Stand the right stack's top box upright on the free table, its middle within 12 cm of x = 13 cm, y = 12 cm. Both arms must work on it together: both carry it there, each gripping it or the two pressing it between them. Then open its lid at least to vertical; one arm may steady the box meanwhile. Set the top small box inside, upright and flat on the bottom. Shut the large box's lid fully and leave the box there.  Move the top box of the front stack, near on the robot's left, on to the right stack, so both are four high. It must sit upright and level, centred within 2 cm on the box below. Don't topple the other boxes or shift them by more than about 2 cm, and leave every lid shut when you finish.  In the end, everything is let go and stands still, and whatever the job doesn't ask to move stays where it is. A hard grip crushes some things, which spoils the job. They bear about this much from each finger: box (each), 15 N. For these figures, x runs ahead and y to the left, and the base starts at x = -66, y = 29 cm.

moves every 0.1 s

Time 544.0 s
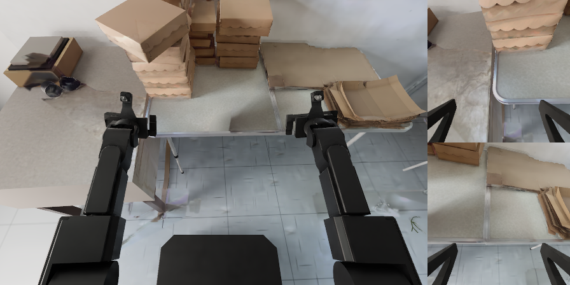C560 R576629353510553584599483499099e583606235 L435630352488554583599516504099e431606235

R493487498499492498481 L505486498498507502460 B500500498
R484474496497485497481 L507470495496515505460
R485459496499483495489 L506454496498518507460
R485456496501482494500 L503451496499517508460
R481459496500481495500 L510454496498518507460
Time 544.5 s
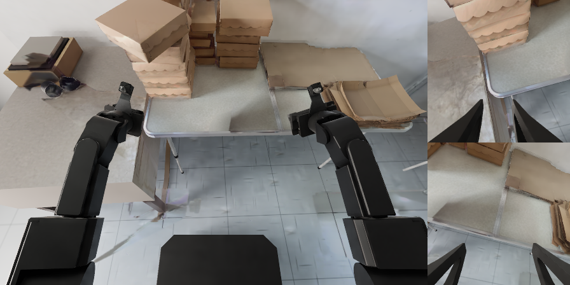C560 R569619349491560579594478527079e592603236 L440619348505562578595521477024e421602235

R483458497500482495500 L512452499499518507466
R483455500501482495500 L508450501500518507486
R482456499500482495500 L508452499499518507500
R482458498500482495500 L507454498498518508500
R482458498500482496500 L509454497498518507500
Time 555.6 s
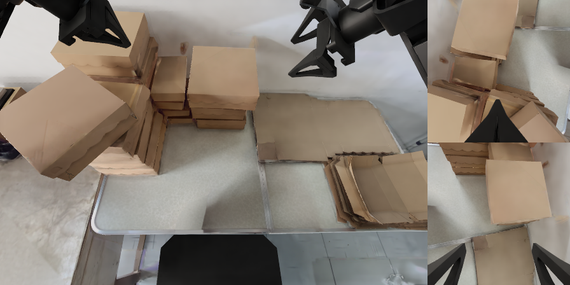C560 R541561339447579531516473595079e621555279 L460554339543585531517525405000e389545277

B520494501
B519493501
B519493501
B519493501
B520493501
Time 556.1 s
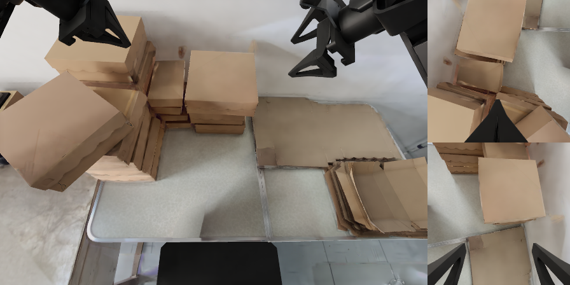C560 R540565338447579531516473595079e619559278 L458559338543585530517525405000e387550276

B520494501
B520494501
B520494501
B519493501
B519493500
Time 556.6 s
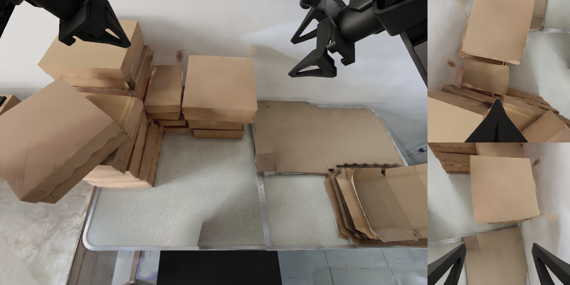C560 R539564339447579531516473595079e618558279 L457557339543585531517525405000e386548276

B519493501
B520493501
B520493501
B520493501
B520494501
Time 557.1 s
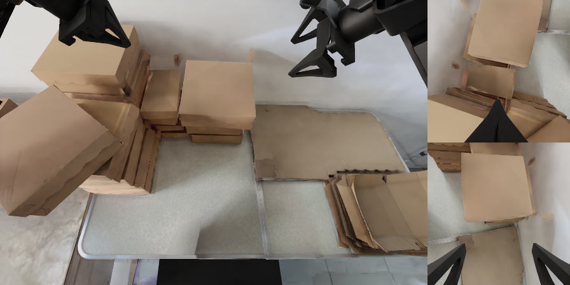C560 R539566338447579531516473595079e618560277 L458559338543585530517525405000e387550275

B519494501
B519494501
B514495501
B510496500
B506497500
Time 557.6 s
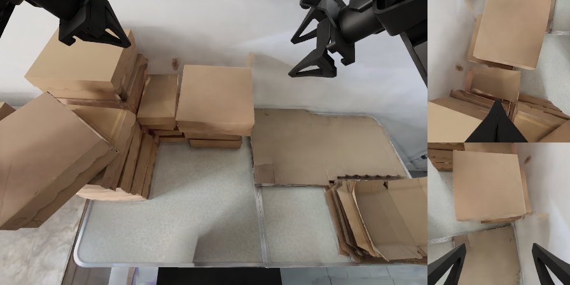C560 R538561338446579531515473595079e618555278 L457554337543585531518525405000e386545275

hold
hold
hold
hold
R499513503497498505460 L505513505497503501500
R498525506494496510460 L509527509494506502500
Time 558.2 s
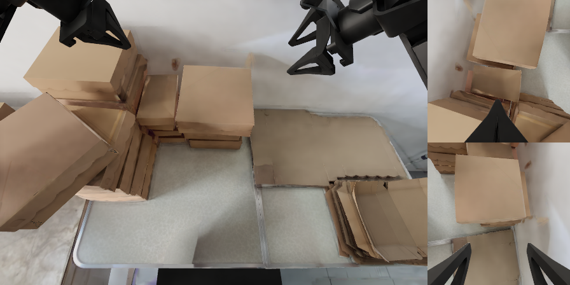C560 R537562337442576528512474596056e618555278 L457557338543586528515524404000e387545275

R503531508492499508464e502504494 L509528510493504502500e506491512
R503533509492499509485e501505496 L511529510492504502500e506487514
R501535507493496509500 L506528512493505504500
R505530510492499507500 L504523513494502502500
R503534509491499508500 L510527511493503502500e512491517
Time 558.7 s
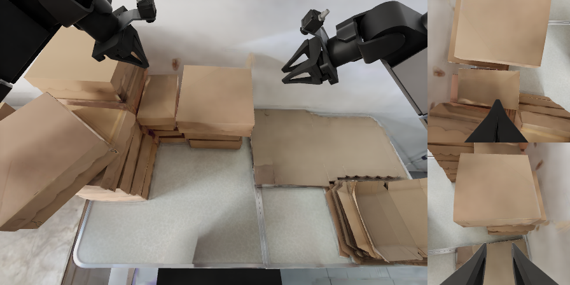C560 R538576340429569517509486599029e617559276 L461571342541590514506513401000e391543282

R496528507493497511500 L511526510494505502500e512486518
R498530508492499510500 L505524512494504504500
R500521506494500506500 L504513508496502501500
R500516506496500505500 L506512506497502501500
R498513505497499505500 L504511506497502501500e506483511
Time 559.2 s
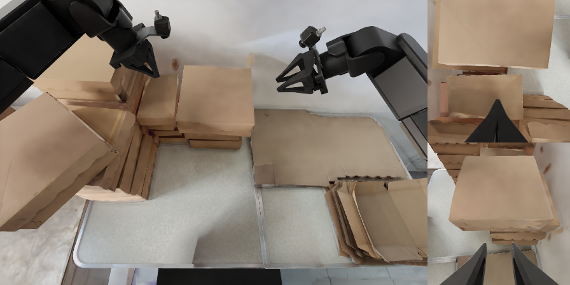C560 R538584342421560509506493600029e613564277 L464581345540591504500505400000e396541287

R497515505496500505500 L506512506497502501500e507481513
R497515503496500504500 L500508507498502504500
R497512502496500504500 L502507505
R498511502497500503500 L505507504498501500500
R498511502497499503500e496500504 L505506503e507493507
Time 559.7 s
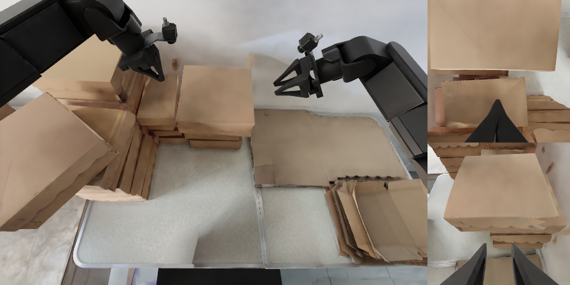C560 R538588344417556506505497600029e610566278 L465585346539592500497501400000e399537291

R497511502497499504500e497499504 L503508504498501501500e507491508
R499512503497500502500 L500506504499502503500
R498506503 L503501504
R496502502 L503499502
R495500501 L502499501
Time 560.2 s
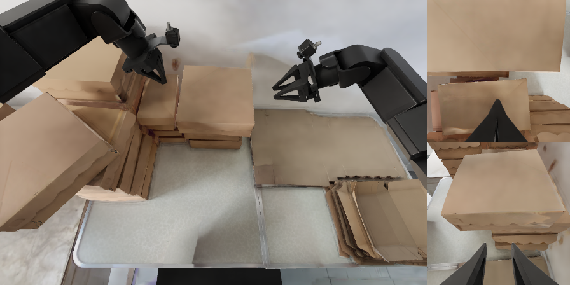C560 R538592344416554504504500600029e609566278 L466587347538593498496499400000e401535293

R496500501 L501498501
R496500501 L501499501
R496500501 L501499501
R497500501 L501498501
L501499501
L501499501
hold
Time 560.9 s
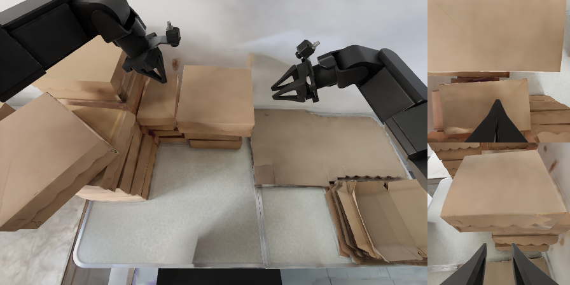C560 R538592344416553503504501600029e608567278 L466587347538593498496500400000e401535293

hold
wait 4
R496515500 L502512500
R492529500 L504523500
R491521500 L505518498
R492528496497501502500e491512496 L505523496498499498500
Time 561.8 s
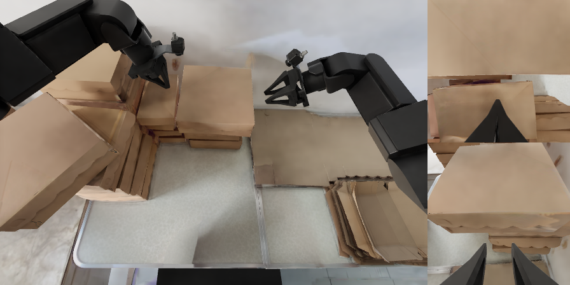C560 R534599345416554504503498600029e603571279 L467592348536593499495501400000e403538294

R495533497e492510496 L503525499
R499526497 L504520497
R494517495 L504515495
R496514497 L503510499
R497513497e506494500 L504508500
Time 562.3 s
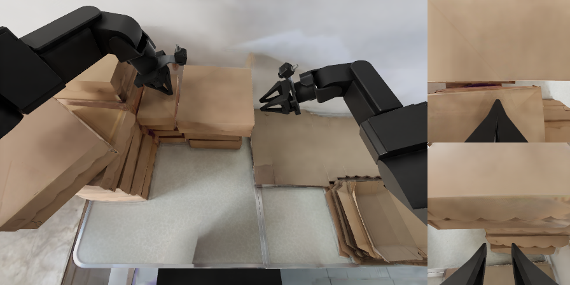C560 R532607346415553505505498600029e600573279 L468599348536593499495501400000e404542294

R494508495e510491502 L506507497
R496507492499498497500 L509503497
R499498500 L510501497
R494493501 L512501496
R491494500e504492504 L512502495
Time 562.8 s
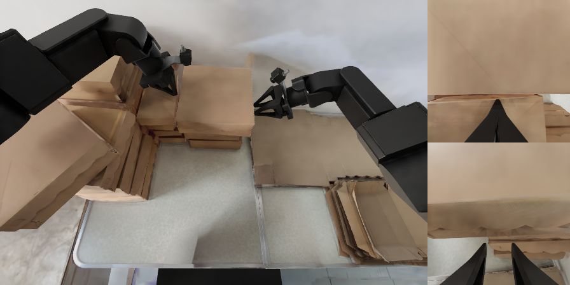C560 R528610345415553504506501600029e600572280 L471600349537593500497501400000e406543295

R491496499e505491505 L512502495
R492497496501497499500 L512501495
R497497498 L512501495
R495498498 L512502494
R492497499 L514501494
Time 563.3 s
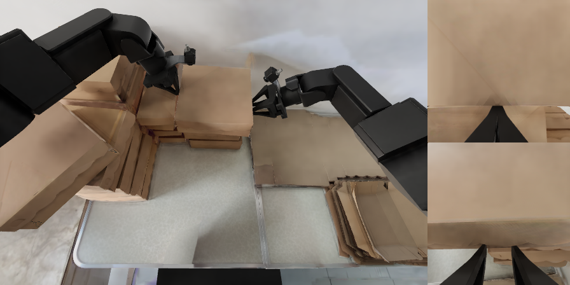C560 R524610345416554503505501600029e600570282 L472600349536593500498501400000e407543295

R492498498e501494505 L515502493499503499500
R492497498e502494504 L515502492499503498500
R493497496501497500500 L516501492499503497500
R493497496 L516501492499503497500
R493497496 L516501492499503497500
R493493497 L516497492499503497500
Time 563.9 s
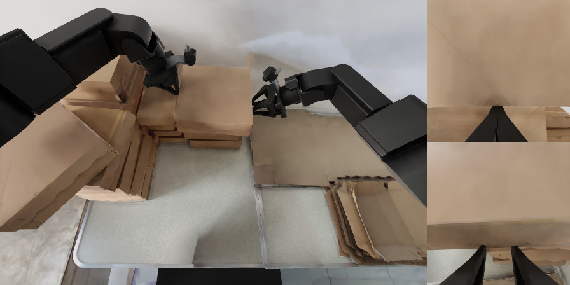C560 R524610345416554504505501600030e601569283 L472600349535594500498501400000e407543295

R493489497 L516493492499503497500
R494480496 L517485492499504498500
R495472496502498502500 L518479492499504498500
R508470494504499502500 L531477492501506497500
R519473490504500502500 L542482490501507497500
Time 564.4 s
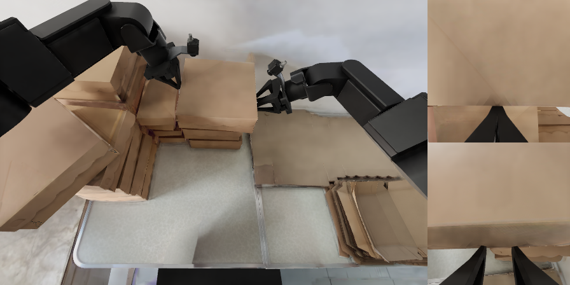C560 R527604345417555504506502600030e604567282 L476593349535594499498500400000e408540297

R515482490503500502500 L538491487500507497500
R514488488502500502500 L539495486500507497500
R510490485501500503500 L536495488500506498500
R515489485501500503500 L540494488500507498500
R507489490502499503500e513493491 L532494488500506497500e514494509
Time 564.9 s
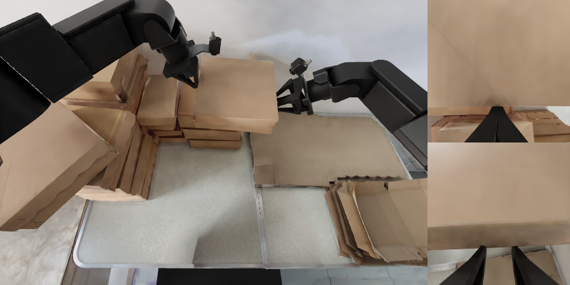C560 R539601342418556509511501599030e613563276 L487591348535594498494500400000e414540301

R502489492502499503500e510494494 L527495489499505497500e511493507
R500491489501498503500 L524496488499506498500
R501491489501498503500 L526496489500505498500
R501492490501498503500 L526497489499505498500
R499491491501498503500 L523497489499505497500
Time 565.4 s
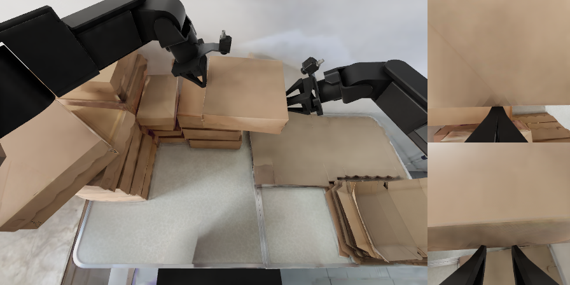C560 R544600341418556510512501599030e617561273 L492590347535594497492500400000e417538303

R498491490501498503500 L522497490499504497500
R498491491501498503500 L522498490499504497500
R498491491502498503500 L523497490499504498500e510496506
R496492492502499503500 L520497490499504498500e509495505
R493491493502498503500 L517497491500504498500
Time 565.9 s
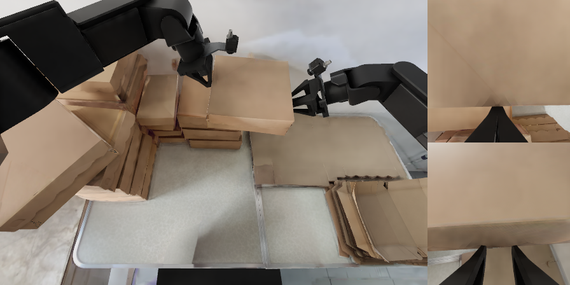C560 R547600340418556511514501599030e619561271 L495589347534594497491500400000e419536304

R491492493501497503500 L515499491500504497500
R491492494501498503500 L515499490499504497500
R492493494501498503500 L515499490499503497500
R491493494501498503500 L515499490499503497500
R491492494501497503500 L515498490499504497500
R491492494501497503500 L514498490499504497500
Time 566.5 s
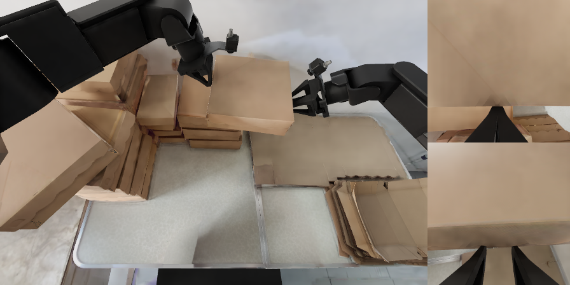C560 R547600339418556511513501599030e619561271 L496589347535594497491500400000e419536304

R491493494501498503500 L515498491499503497500
R492494494501498503500 L514499491499503497500
R491493494501498503500 L514499490499504497500
R491493495501498502500 L514499490499503497500
R491493494501498502500 L514498491499503497500 B498496506
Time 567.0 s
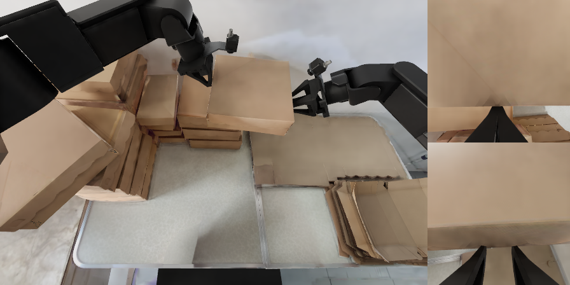C560 R547600339418556511514501599030e620560271 L496589347535594497490500400000e419536304

R491493494501497503500 L514498491499503497500 B495493511
R491493493501497503500 L514498491499503497500 B493489516
R491494494501498503500 L514499490499503497500 B491487519
R492495494501498503500 L514498491499504497500 B490485520
R492494494501498503500 L514498490499504497500 B490485520
